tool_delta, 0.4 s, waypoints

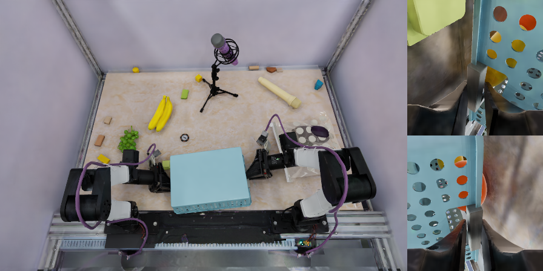R 139 908 325, -92 40 0, 40 91 4, 17. L -144 939 292, 86 50 11, 49 -86 11, 20. Camera 964, -3 87 48, 100 3 0

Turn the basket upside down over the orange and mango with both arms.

R494528506493501501493 L530506501489510514492
